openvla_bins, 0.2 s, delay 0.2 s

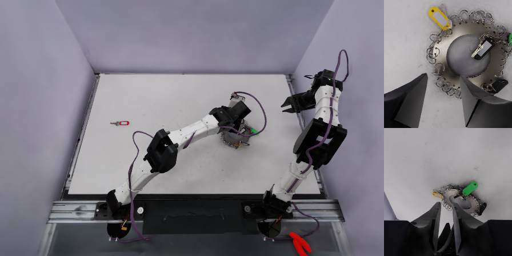R 422 -90 983, -12 16 98, 22 97 -13, 20. L 169 -13 1021, 21 -15 97, 94 30 -16, 49. Camera 964, 0 -51 -86

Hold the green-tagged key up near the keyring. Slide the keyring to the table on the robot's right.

128 128 128 128 128 128 54 128 128 128 128 128 128 134
